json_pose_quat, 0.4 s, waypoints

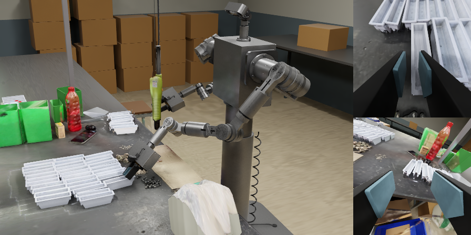R 312 -406 135, 93 1 -37, 12 -95 29, 52. L 619 179 57, 70 12 -71, 16 -99 -1, 17. Camera 942 1678 871, -32 -88 -34, -94 34 0
{"right": {"position": [0.312, -0.406, 0.135], "rotation": [0.087, 0.817, 0.135, 0.554], "gripper": 0.052}, "left": {"position": [0.619, 0.179, 0.057], "rotation": [0.034, -0.920, -0.075, -0.382], "gripper": 0.017}}

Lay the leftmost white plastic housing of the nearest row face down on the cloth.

{"right": {"rotation": [0.088, 0.817, 0.136, 0.554], "gripper": 0.051}, "left": {"position": [0.622, 0.180, 0.040], "rotation": [0.033, -0.919, -0.080, -0.384], "gripper": 0.016}}
